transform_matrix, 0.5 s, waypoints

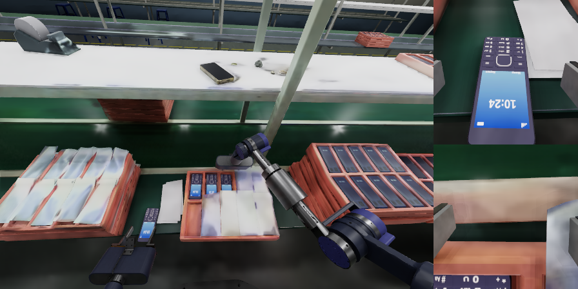R 674 -96 42, 38 -1 -92, -3 -100 0, 68. L 386 273 64, 87 -5 -50, -5 -100 1, 80. Camera 203 37 754, 67 -8 -74, -6 -100 5
right matrix: 0.923 -0.034 0.382 0.674 -0.033 -0.999 -0.009 -0.096 0.382 -0.005 -0.924 0.042; gripper: 0.068
left matrix: 0.497 -0.052 0.866 0.386 -0.020 -0.999 -0.048 0.273 0.868 0.006 -0.497 0.064; gripper: 0.080

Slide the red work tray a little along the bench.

right matrix: 0.927 -0.040 0.374 0.677 -0.038 -0.999 -0.012 -0.096 0.374 -0.003 -0.927 0.055; gripper: 0.067
